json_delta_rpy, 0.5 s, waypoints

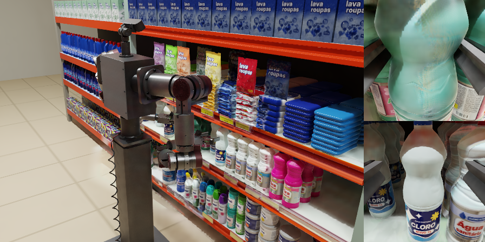R 347 -214 202, 99 5 -9, 5 -100 -1, 78. L 423 117 172, 74 -67 -10, -67 -74 0, 64. Camera -766 -1443 892, 55 76 -34, 81 -59 0

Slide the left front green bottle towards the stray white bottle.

{"left": {"position": {"x": -2.0, "y": 63.6, "z": 1.2}, "rotation": {"roll": -0.3, "pitch": 0.0, "yaw": 21.5}, "grip": 0.30}}
